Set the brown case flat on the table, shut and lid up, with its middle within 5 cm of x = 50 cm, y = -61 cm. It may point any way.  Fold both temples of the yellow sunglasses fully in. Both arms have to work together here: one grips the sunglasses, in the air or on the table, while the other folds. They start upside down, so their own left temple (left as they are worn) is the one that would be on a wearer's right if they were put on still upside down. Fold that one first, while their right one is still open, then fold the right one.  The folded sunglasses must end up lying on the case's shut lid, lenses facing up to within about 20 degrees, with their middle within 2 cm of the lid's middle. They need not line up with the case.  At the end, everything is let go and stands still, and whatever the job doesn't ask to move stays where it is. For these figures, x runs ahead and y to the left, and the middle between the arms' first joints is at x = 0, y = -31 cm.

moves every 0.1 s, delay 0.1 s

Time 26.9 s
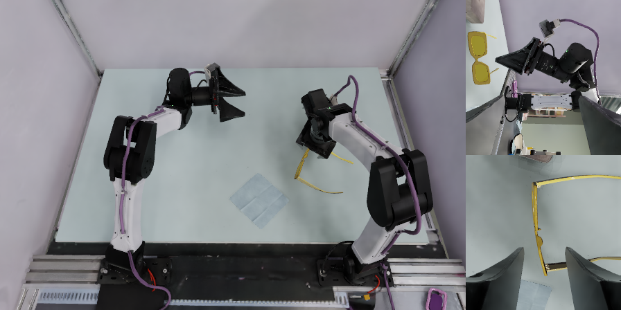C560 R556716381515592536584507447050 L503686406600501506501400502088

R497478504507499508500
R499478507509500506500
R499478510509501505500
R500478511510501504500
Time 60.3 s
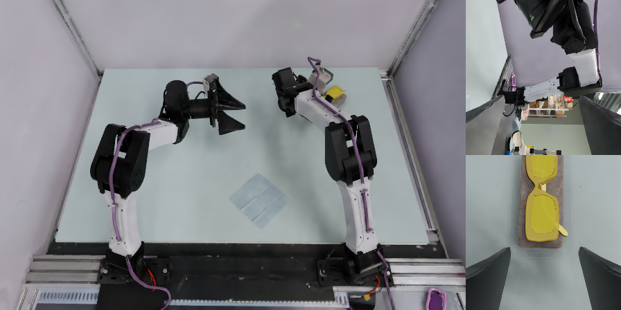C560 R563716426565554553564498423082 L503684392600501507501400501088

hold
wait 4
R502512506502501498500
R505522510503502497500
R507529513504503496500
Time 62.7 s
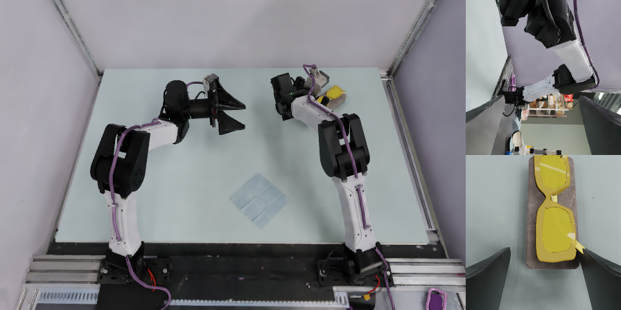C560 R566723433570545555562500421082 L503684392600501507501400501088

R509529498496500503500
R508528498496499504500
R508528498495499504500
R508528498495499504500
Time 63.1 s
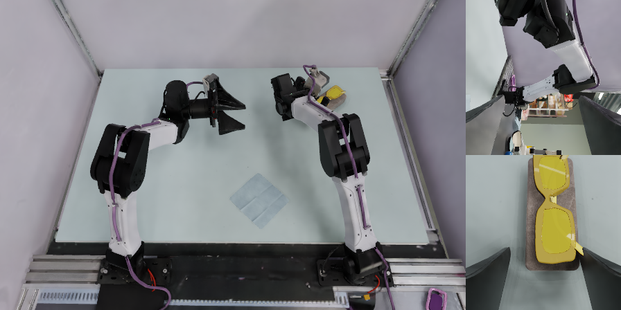C560 R567725432570545555562499421082 L503684392600501507501400501088

R505520498496499503500
R499506499
R495497499
R496497498
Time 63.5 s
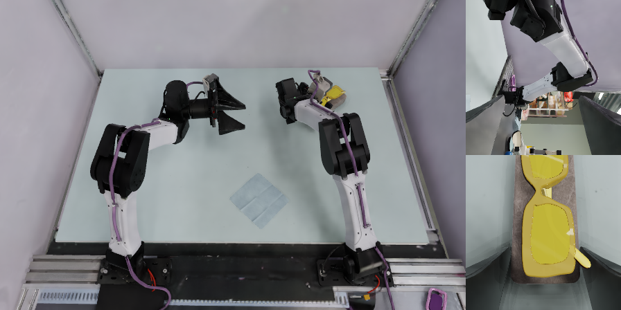C560 R569731433569549553561499421082 L503684392600501507501400501088

R497497498
R497497497
R498497497
R499497497
R500497498
R500497498
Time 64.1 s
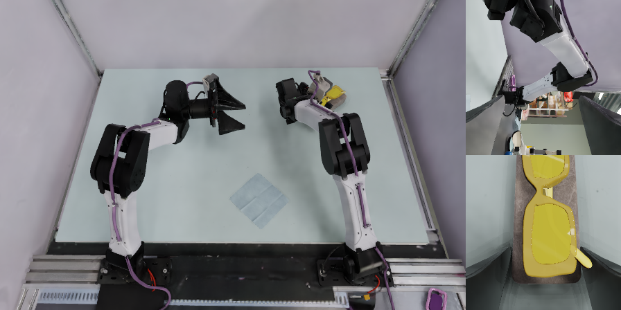C560 R569731433569549554561500421082 L503684392600501507501400501088

R500497498
R500497498
R501497498
R501497499
R501497499
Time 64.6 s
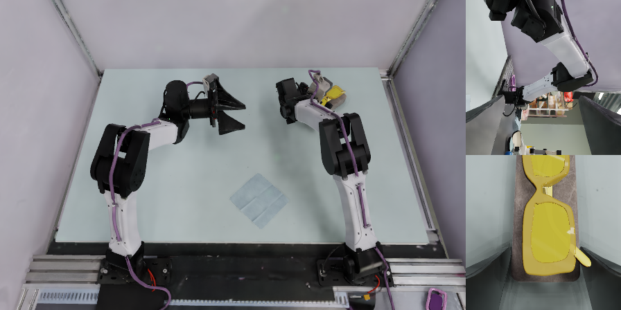C560 R569731432568550553562499421082 L503684392600501507501400501088

R501497500
R501497500
R501498501
R501498501
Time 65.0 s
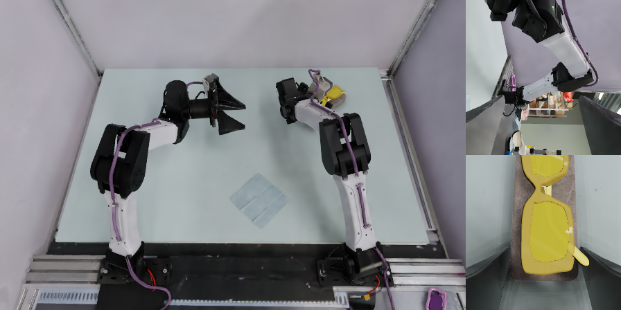C560 R569731432568550553562498422082 L503684392600501507501400501088

R501498501
R501498501
R501498501
R500498501
R501498501
R500498501501501500460
R501498501501501500460
R501498501502501500460
R501498501501501500460
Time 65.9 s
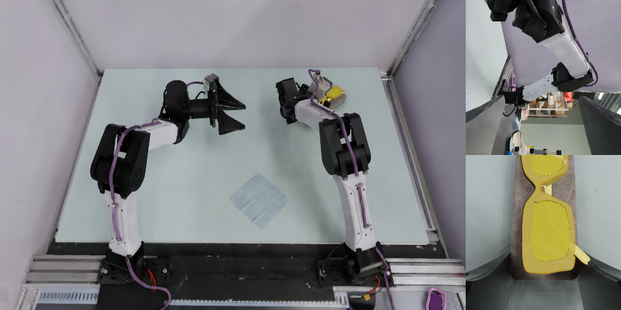C560 R569731432569550553562498422067 L503684392600501507501400501088

R500498501501501500460
R500498501501501500460
R500498501
R501498501
R500498501
R500498501
R501498501
R500498501
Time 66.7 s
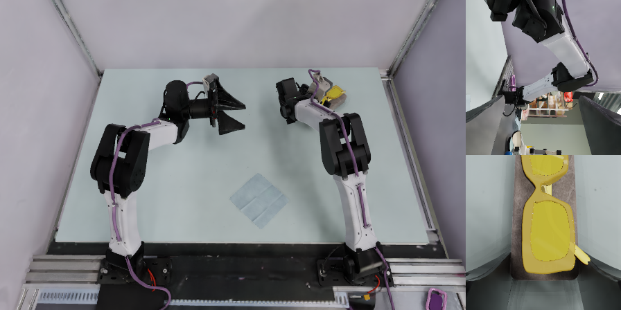C560 R569731432569550553562498422067 L503684392600501507501400501088

R500498502
R500498502
R500498503
R500499503
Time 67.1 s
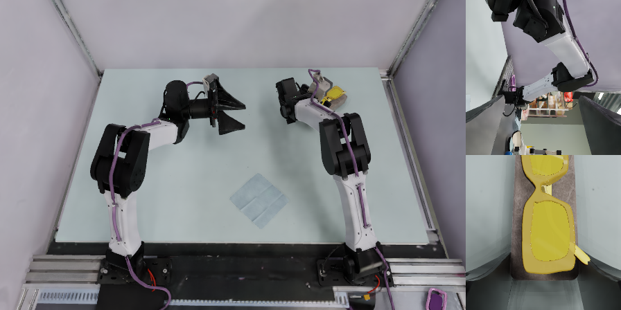C560 R569731431569550552562497421067 L503684392600501507501400501088

R500499503
R500499503
R499499503
R500492499502499500490
R501485496502497500490
R503484486502492500490
R505484477502487500490
R504484473502483501490
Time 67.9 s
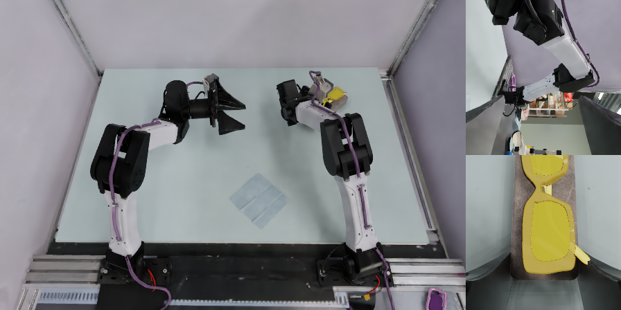C560 R570731428569550553563495423067 L503684392600501507501400501088

R499485479504480503490
R497487484505479504490
R498490485505479504490
R499491485505479504490
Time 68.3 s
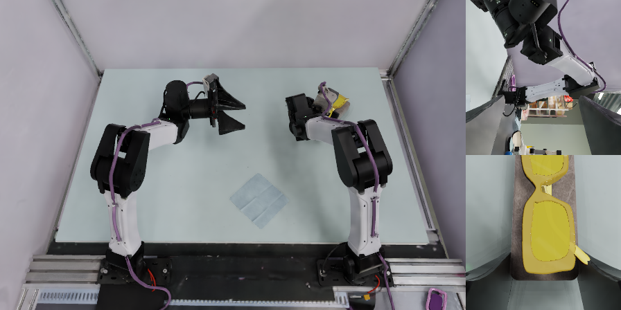C560 R572729415559551563575493434067 L503684392600501507501400501088

R499491487505480504490
R497490492506482504490
R496493498506485504490
R495496501506488504490
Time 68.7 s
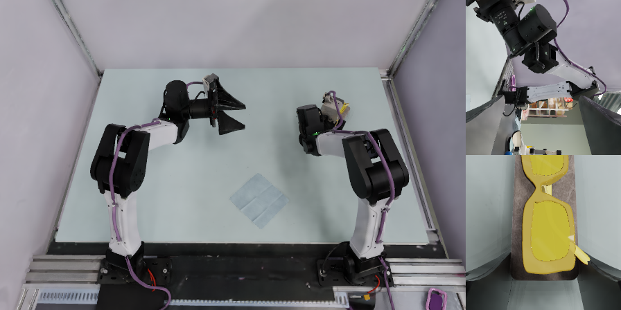C560 R573729409550551570583494444067 L503684392600501507501400501088

R495499501505490504490
R496500500504491503490
R496499501504493503490
R496500502504493503490
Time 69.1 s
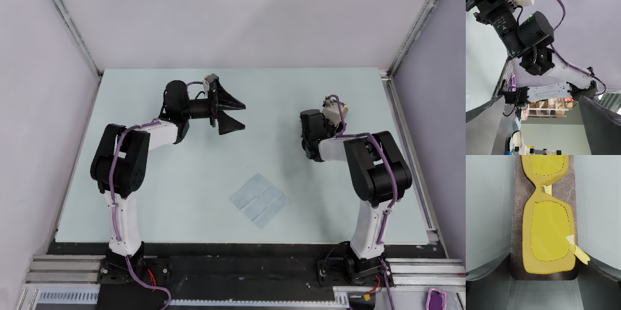C560 R573731408547551572585495448067 L503684392600501507501400501088

R496502501503494503490
R496503501503494503490
R496503501502495503490
R496503501502495503490
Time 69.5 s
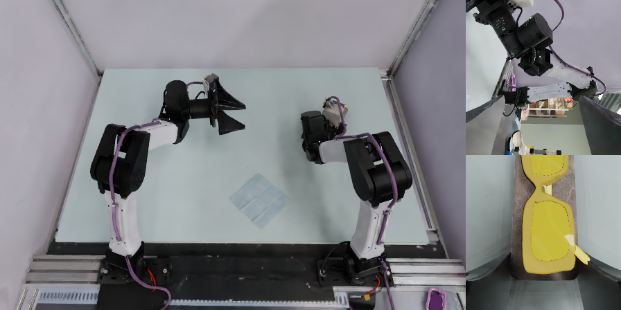C560 R573731408546550573586496448067 L503684392600501507501400501088

R496503500502495503490
R496502501502495503490
R497503501501495503490
R497502500501495503490
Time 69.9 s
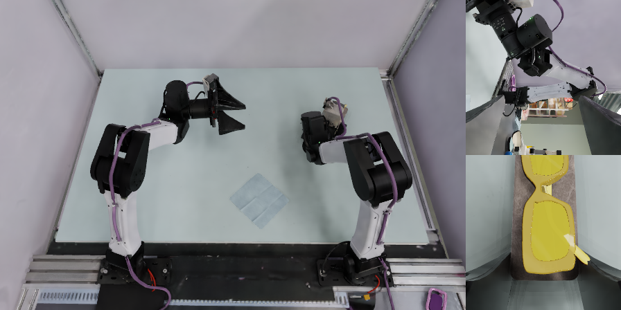C560 R573731408546549574586497449067 L503684392600501507501400501088

R497502500501495502490
R497502499500496502490
R497502499
R498502499
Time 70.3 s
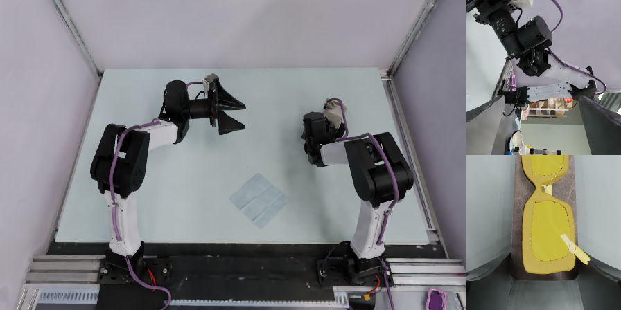C560 R573731408543549576587499451067 L503684392600501507501400501088

R498502499
R498502499
R498502499
R498502499
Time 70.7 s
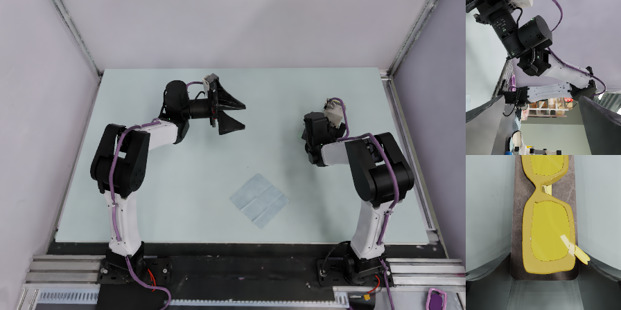C560 R573731408542549576588499452067 L503684392600501507501400501088

R499502499
R499502499
R499502499499500500520
R499502499499500500520
R499501499499500500519
R501501498
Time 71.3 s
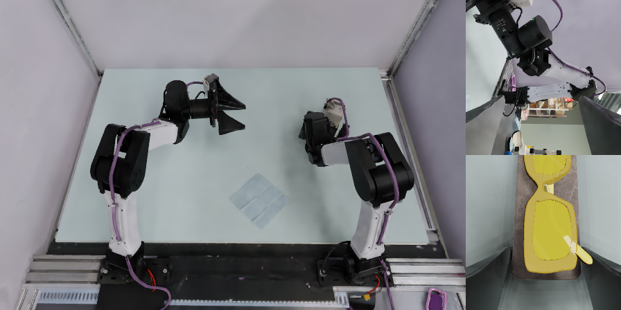C560 R572731408541550577588500453086 L503684392600501507501400501088

R501501498
R502501498
R502501498
R497497491
R492494485
R489490478
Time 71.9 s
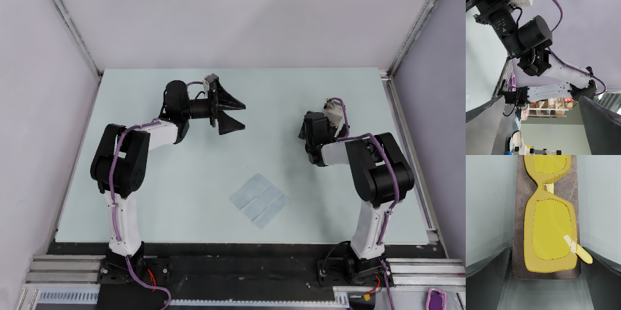C560 R572731407540550576588500453086 L503684392600501507501400501088

R487487476
R488475475501503499500
R490466474501504498500
R492457472501504498500
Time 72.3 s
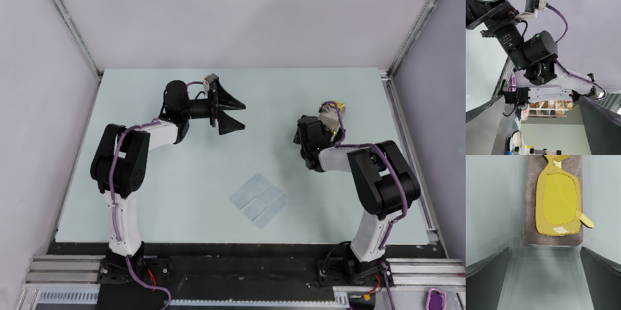C560 R565725400538551577589500455086 L503684392600501507501400501088

R494454471501504498500
R500470478499505497500
R504486487498505497500
R506498496498505497500
